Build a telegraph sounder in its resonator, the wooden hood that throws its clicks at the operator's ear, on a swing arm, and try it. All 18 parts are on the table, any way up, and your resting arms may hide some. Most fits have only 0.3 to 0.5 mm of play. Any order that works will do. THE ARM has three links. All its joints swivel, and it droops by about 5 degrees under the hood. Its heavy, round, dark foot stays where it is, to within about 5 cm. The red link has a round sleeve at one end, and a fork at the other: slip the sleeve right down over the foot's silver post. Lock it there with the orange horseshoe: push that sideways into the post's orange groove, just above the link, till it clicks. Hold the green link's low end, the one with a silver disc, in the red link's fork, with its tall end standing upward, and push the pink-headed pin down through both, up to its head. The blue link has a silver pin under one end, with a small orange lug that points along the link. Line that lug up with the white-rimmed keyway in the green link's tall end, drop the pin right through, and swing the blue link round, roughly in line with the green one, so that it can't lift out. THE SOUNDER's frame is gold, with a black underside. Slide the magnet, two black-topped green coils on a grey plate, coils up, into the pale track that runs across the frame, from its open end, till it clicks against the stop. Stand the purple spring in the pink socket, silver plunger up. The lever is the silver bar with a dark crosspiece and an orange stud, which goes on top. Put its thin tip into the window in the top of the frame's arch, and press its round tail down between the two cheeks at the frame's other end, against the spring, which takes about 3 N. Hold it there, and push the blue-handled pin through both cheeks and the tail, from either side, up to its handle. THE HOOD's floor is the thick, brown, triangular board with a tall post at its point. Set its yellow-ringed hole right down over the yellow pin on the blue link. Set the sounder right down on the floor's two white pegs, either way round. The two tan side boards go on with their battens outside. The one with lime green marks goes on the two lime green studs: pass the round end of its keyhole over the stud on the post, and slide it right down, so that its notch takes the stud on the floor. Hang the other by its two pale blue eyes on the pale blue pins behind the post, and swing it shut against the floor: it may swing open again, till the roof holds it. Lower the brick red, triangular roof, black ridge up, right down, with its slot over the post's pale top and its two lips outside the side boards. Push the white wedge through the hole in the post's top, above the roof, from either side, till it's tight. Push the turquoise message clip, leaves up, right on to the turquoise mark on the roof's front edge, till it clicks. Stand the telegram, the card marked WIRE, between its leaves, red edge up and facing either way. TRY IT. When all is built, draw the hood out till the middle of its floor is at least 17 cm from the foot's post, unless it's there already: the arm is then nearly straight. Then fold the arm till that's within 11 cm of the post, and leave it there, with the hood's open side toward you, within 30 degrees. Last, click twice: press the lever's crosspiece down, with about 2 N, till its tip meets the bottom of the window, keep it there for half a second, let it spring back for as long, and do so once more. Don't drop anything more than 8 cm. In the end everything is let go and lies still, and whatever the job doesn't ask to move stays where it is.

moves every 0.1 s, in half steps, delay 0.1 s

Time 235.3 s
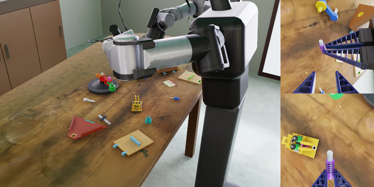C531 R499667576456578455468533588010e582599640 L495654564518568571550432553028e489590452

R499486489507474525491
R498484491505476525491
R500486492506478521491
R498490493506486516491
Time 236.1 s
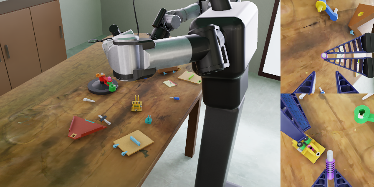C531 R499663572450568447436512576010e588601641 L495654564518568571550432553028e489590452

R498496501
hold
R498496501
R498496501
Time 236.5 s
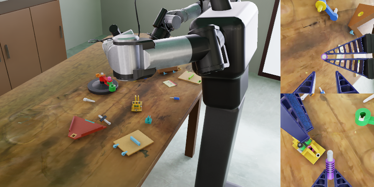C531 R498663572449568447436511576010e588601642 L495654564518568571550432553028e489590452

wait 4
L503514511498500499500
L506524523
L504520520499502498500
L502514515
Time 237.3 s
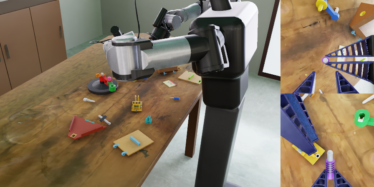C531 R498663572449568447436511576010e588601642 L496657567520569570550432553028e488592455

L500514515
L502514513
L501510511
L502508509
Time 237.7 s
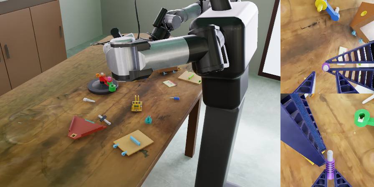C531 R498663572449568447436511576010e588601642 L497660569520569570550432553028e487594458

L501510511
L501510511
L502508509
L500502506
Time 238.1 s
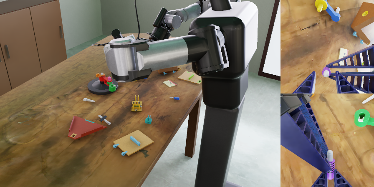C531 R498663572449568447436511576010e588601642 L497662571520569570550432553028e486595460

hold
L498500501498500499473
L498500499498500499473
L498498499499500502486
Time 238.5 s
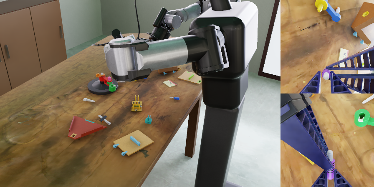C531 R498663572449568447436511576010e588601642 L497662572520569569549432554011e486595460

L498500499499502502491
L498500499500500500491
L498500499500500500491
hold
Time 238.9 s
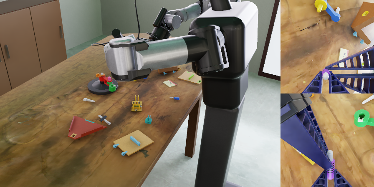C531 R498663572449568447436511576010e588601642 L497662572520569569550432553011e486595461

hold
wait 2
R502502501500500500514
R502502501500498500511
R502502501500500500507
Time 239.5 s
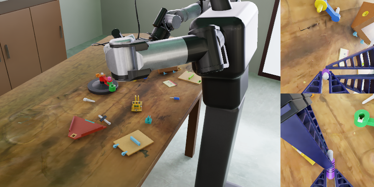C531 R498663572449568447435511575020e588601642 L497662572520569569550432553011e486595461

hold
hold
hold
R511484512
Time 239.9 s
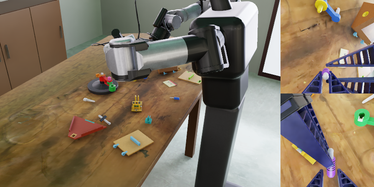C531 R498663572449568447436511576020e590600642 L497662572520569569550432553011e486595461

R522470523
R524460530
R527462529
R514478517 L501500482498508512491
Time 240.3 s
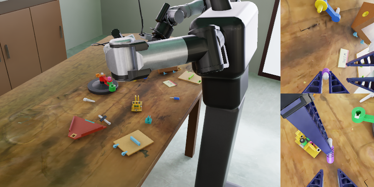C531 R504656578449568447436511576020e594596643 L497662572520569569550432553011e486594460

R503494503 L498500464499518525491
L497500460498522527491
L499502460496522526491
L499502460496522528491
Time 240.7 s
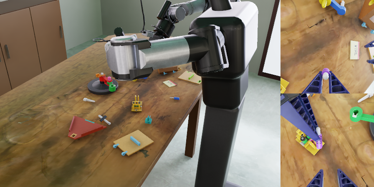C531 R504655578449568447436511576020e596594644 L496662564516574566570444545011e487591456

L499502460496522526491
L499512462496524526491
L498522466496524526491
L502530473495524524491
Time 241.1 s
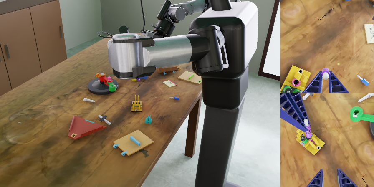C531 R504655578449568447436511576020e596594644 L496664556512578561586461532011e489589452

L501536477495524524491
L501540482495524524491
L505540485493524523491
L506540487493526523491
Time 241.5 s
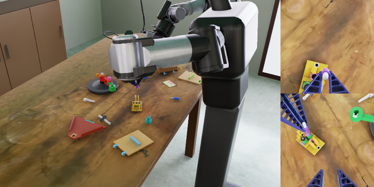C531 R504655578449568447436511576020e596594644 L495672552507582556596480517011e489590452

L503540488493526523491e497524510
L503540488494524521491e498526508
L504534493495520515491
L504526493497516512491
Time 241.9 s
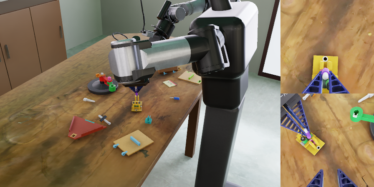C531 R504655578449568447436511576020e596594644 L495680550504585552600496500011e488594454

L501522496498508508491
L503518497
L502518499498502499491
L502516499
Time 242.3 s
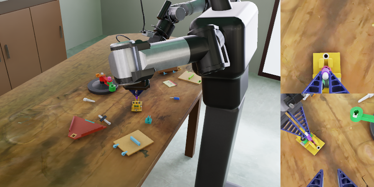C531 R504655578449568447436511576020e596594644 L495683549503586550600499495011e488596455

L502516501500502500491
L500516500
L500510500
L500504500
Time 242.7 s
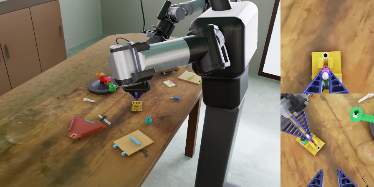C531 R504655578449568447436511576020e596594644 L495686549503586550600499495011e488597456

hold
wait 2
L502508501498498501491
L502514501495496503491
L502510499
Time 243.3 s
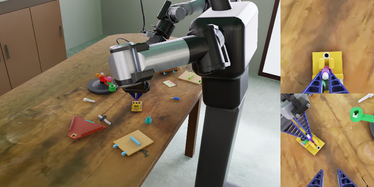C531 R504655578449568447436511576020e596594644 L495687549501587549600501496011e488598456

L502510499
L501514498
L502510501
L500510500
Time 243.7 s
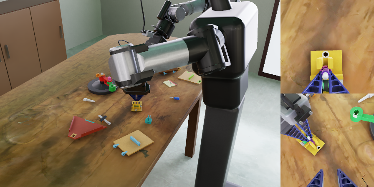C531 R504655578449568447436511576020e596594644 L495689549501587548600501496011e488600457

L500512500
L500510500
L500504500
hold
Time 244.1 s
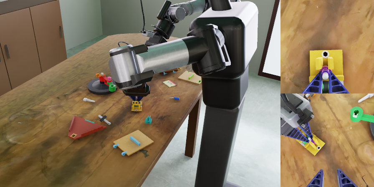C531 R504655578449568447436511576020e596594644 L495691549501587548600501496011e488600457

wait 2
L500502500500500500514
L500502500500500500513
L500500500500500500510
hold
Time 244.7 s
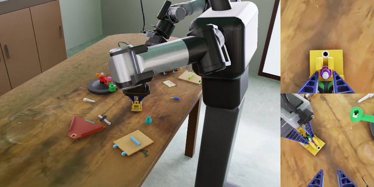C531 R504655578449568447436511576020e596594644 L495691549501587549600501496022e488600457

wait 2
L501480490
L500462479
L492452477498492501500
L490450478496482501500
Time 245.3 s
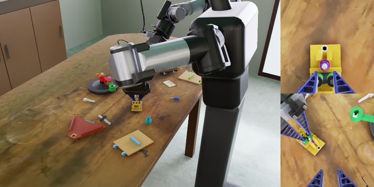C531 R504655578449568447436511576020e596594644 L495685545500588548600500499022e488596454

L478466475496474499500
L464484468494470498500
L457494462492468498500
L456496464494466498500
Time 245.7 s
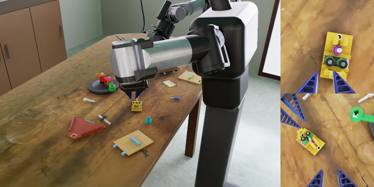C531 R504655578449568447436511576020e596594644 L489681539492590543598499521022e490592450

L456498464496466499500
L457500462496466499500
L455500462496466501500
L455498464496466501500
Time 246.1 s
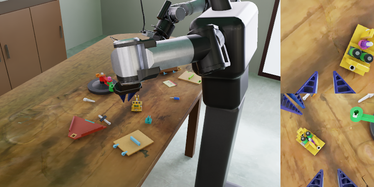C531 R504655578449568447436511576020e596594644 L480681531483591537589499545022e491590447

L456498464498464501500
L455500462499464502500e510506482
L458500460499466502500e510508480
L457500462499466502500
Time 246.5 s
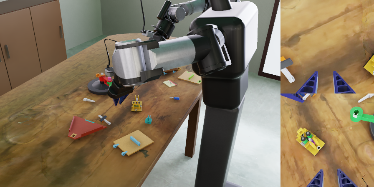C531 R504655578449568447436511576020e596594644 L471681524473591531575499567022e493590444

L460500465499468502500
L465500471501474502500
L472498475501480502500
L484498485499488502500
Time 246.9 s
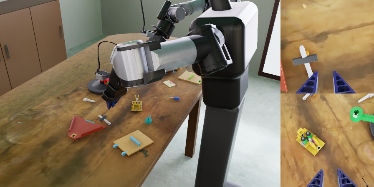C531 R504655578449568447436511576020e596594644 L465681518467591526560500580022e494590442

L487498488499490502500
L484500489502488501500
L485500487499490502500
L485498487499490502500
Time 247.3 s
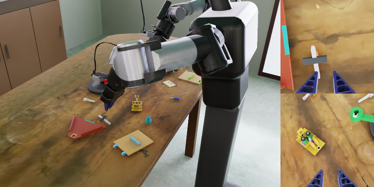C531 R504655578449568447436511576020e596594644 L462681516464590523554500584022e494590441

L486498490502490501500
L487500488501490502500
L489500488499492502500
L494500492
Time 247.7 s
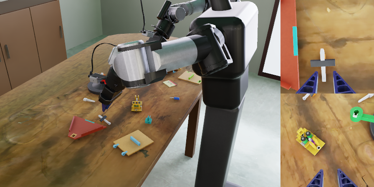C531 R504655578449568447436511576020e596594644 L460681514462590521549500587022e495590441

L497498497
hold
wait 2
L489514503
L484526506500498500500
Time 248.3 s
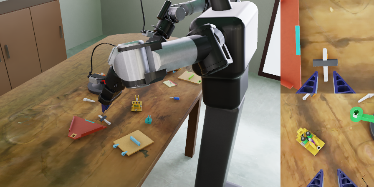C531 R504655578449568447436511576020e596594644 L458681514461590521548500588022e494591441

L488528505
L491522503
L491520503
L493520502
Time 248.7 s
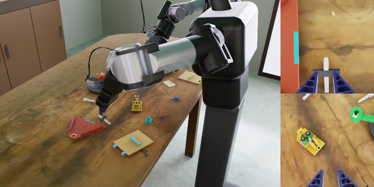C531 R504655578449568447436511576020e596594644 L456686515461590521547500588022e493594443

L496516501
L498514501
L495514503
L495516503
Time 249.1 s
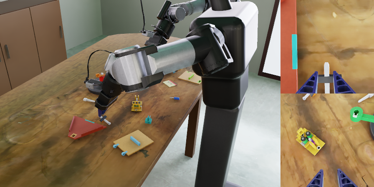C531 R504655578449568447436511576020e596594644 L455689515461590521547500588022e493596444

L498514501
L500508500
hold
L502502501501500498479
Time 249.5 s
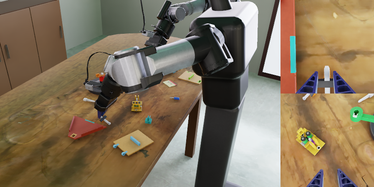C531 R504655578449568447436511576020e596594644 L454690516461590521547500588022e492597445

L502502501501500498479
L500500500500500500491
L500500500500500500494
L500500500500500500495
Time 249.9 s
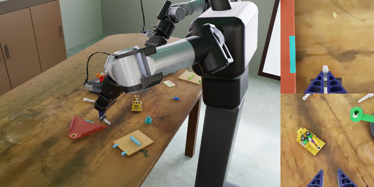C531 R504655578449568447436511576020e596595644 L454690516462590521547500588007e492596445

L500500500500500500495
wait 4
R494500505490508491500 L500476500
R489500509480518482500 L500452500
R483498514478524481500 L502438499508490500495
R484498512478524481500 L512440495517480499495
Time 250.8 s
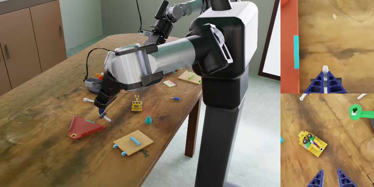C531 R502655579450567445446526580020e595596644 L455683515462590521544497590007e494592443

R484500512477524479500 L518448501522476496495
R483500514477524479500 L522456509525474495495
R483500514479522479500 L522466523526472495495
R484500512479522479500 L520474537525474495495
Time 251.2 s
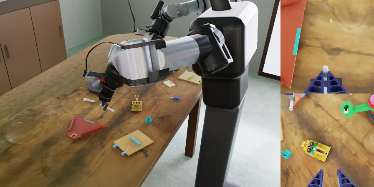C531 R500655581451565442466547582020e593597643 L459673517459587529524480595007e497588438

R484498512479522479500 L519482547525476493495
R483498514479522479500 L517486549525474493495
R481498513477522479500 L518490551526474491495
R482498511477522479500 L518492553528476492495
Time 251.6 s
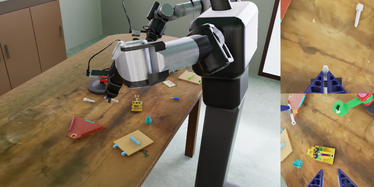C531 R497655583452563439488564576020e590599642 L462670527458583537503461592007e496590439

R484498512479522479500 L514494550526476491495e495540509
R484498512480522477500 L516496551526476489495e495546511
R484498512480522477500e485518494 L514494550526476489495
R484500512480520477500e487520494 L514496550527476487495
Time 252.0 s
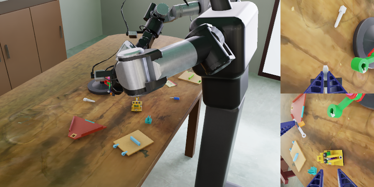C531 R494655585453562437511575565020e588601641 L465669538456578544483444581007e495598442

R483500514478520477500 L514496552527478487495
R483498514478522477500 L514496550527478487495
R483498514480520477500 L513494548527476487495
R486500511480520475500 L515496548527478485495
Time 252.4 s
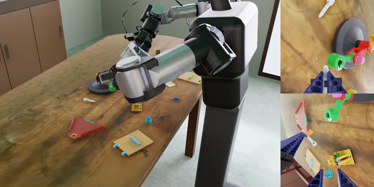C531 R491655587454559434534581549020e585604640 L468668548455572552464432564007e494607445

R484500512480520475500 L516496551527480485495
R484500512480520477500 L512496550525478485495
R484500512478520475500 L512496550526478483495
R486500512478518475500 L512494550528480483495e522568525
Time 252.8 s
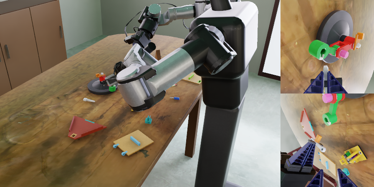C531 R488655589455557431555578529020e581605639 L471667559454567559447426542007e496618450

R484500512480518475500 L512496550528480483495e526570526
R486500512481520473500 L510496549527480481495
R486500511482518476500 L510496545524482482495
R488500511485514481500 L508496536521486485495
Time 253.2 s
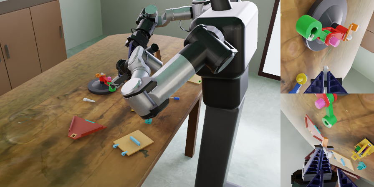C531 R485655591456555429571570510020e578606637 L474666570454560565433428519007e500630456

R489500507488510484500 L508500528516488488495
R494500505494506492500 L502500515511494493495e517526511
L502500513508496494495
L500498515508494494495
